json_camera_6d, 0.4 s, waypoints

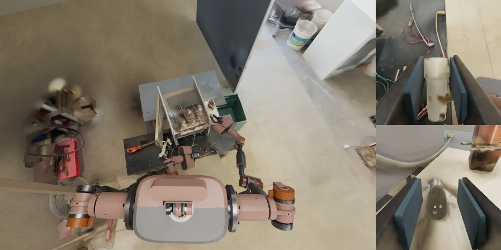R 196 -60 1451, -63 -56 53, 75 -61 24, 29. L 63 208 1254, 61 1 80, 22 96 -18, 21. Camera 1353, -1 -39 -92
{"right": {"position": [0.196, -0.060, 1.451], "rotation": [-0.190, -0.551, -0.813, 0.751, -0.615, 0.241], "gripper": 0.029}, "left": {"position": [0.063, 0.208, 1.254], "rotation": [0.765, -0.282, -0.579, 0.219, 0.959, -0.178], "gripper": 0.021}}

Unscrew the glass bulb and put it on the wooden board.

{"right": {"position": [0.196, -0.060, 1.452], "rotation": [-0.190, -0.549, -0.814, 0.750, -0.616, 0.241], "gripper": 0.028}, "left": {"position": [0.099, 0.245, 1.283], "rotation": [0.795, -0.335, -0.506, 0.284, 0.942, -0.178], "gripper": 0.009}}
